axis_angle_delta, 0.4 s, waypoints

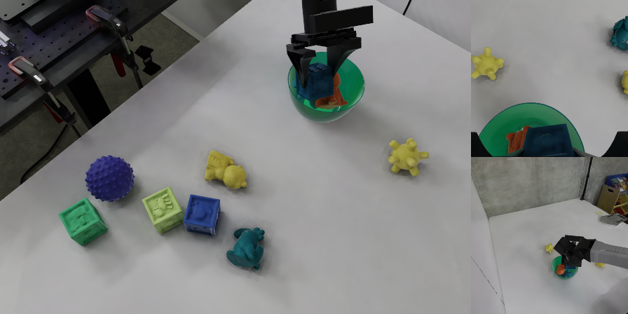R 550 222 106, 55 -39 -74, -58 -82 0, 48. Camera 752 -237 701, -31 34 -89, 75 66 0

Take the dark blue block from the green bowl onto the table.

position: 0.3 -2.0 12.3; rotation: 0.67 -0.73 0.17 6.3; gripper: 4.2
